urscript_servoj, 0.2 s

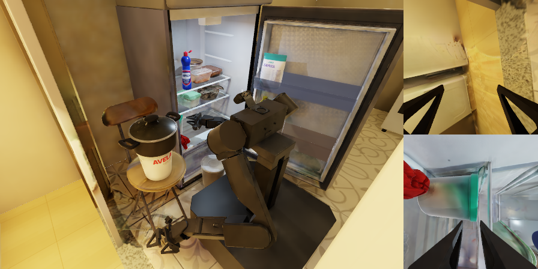R joints -29 14 36 -93 61 23 8, 557 -15 510, 86 50 -7, 6 4 100, 32. L joints -46 -9 35 102 -41 -4 -31, 40 558 298, 32 80 -50, -19 -47 -86, 99. Camera -443 701 1224, 63 -53 -56, -64 -77 0
servoj([-0.5094, 0.2474, 0.6272, -1.6286, 1.0603, 0.3941, 0.1364]) # right
rq_move(173) # right
servoj([-0.8035, -0.1566, 0.6156, 1.7852, -0.7094, -0.0711, -0.5414]) # left
rq_move(3) # left

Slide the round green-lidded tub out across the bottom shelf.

servoj([-0.5114, 0.2427, 0.6255, -1.6275, 1.0588, 0.3995, 0.1397]) # right
rq_move(171) # right
rq_move(1) # left
